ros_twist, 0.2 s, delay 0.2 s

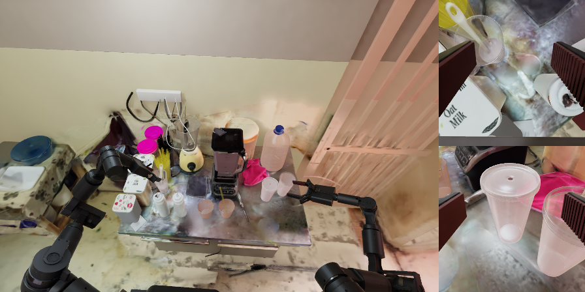R 580 -438 202, 43 79 -43, 88 -47 2, 83. L 562 299 278, 35 -23 -91, -68 -73 -7, 69. Camera -73 -65 1228, 68 3 -74, 6 -100 2

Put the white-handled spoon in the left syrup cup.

right_twist: {linear: {x: 0.000, y: 0.000, z: 0.000}, angular: {x: 0.00, y: 0.00, z: 0.00}}
right_gripper: {position: 0.085}
left_twist: {linear: {x: 0.161, y: 0.032, z: -0.070}, angular: {x: -0.27, y: -0.24, z: 1.02}}
left_gripper: {position: 0.056}
